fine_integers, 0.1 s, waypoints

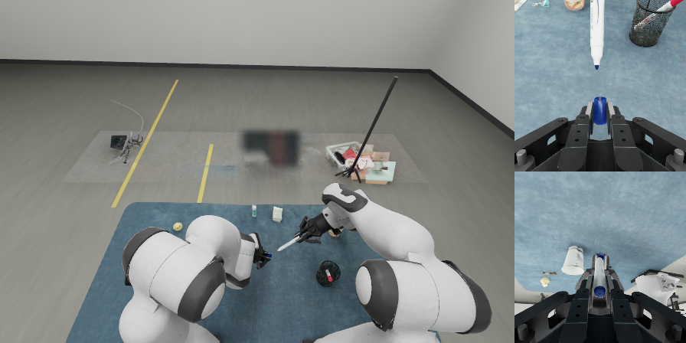R 398 -141 217, -21 69 -69, -95 -30 -1, 14. L 353 -7 103, 19 -67 -72, -96 -29 2, 15. Camera -81 51 1124, 69 1 -72, 5 -100 3
39834,-14141,21653,-20387,14866,8550,1410,35343,-676,10287,20605,-15115,8153,1467

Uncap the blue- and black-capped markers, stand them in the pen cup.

39763,-17435,24825,-20861,15942,8028,7,34647,-1776,8925,21152,-15846,7202,5
